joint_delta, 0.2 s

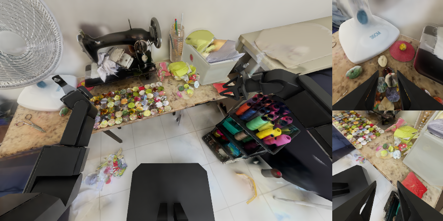R joints -24 46 24 -86 -54 47 48, 555 -241 100, 36 64 -69, 87 -49 0, 48. L joints 11 -23 -4 90 14 51 -50, 561 464 52, 55 59 -59, 74 -68 2, 41. Torso joints 66. Base. Camera 217 24 500, 50 0 -87, 0 -100 0

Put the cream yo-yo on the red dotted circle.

R500500500500500500500501 L511505501474488519492501
